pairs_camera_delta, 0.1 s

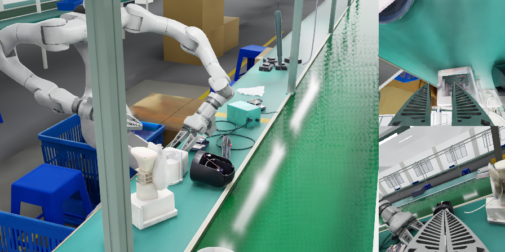R -189 1 1772, 94 30 -17, -33 66 -67, 0. L -54 106 1929, -60 77 -21, 64 30 -71, 52. Camera 888, 0 -93 -38

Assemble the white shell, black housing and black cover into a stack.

R: position x=+0 y=+0 z=+0 | L: position x=+16 y=-55 z=-8 rotation rx=+2.2 ry=-3.3 rz=-2.6 grip=+1
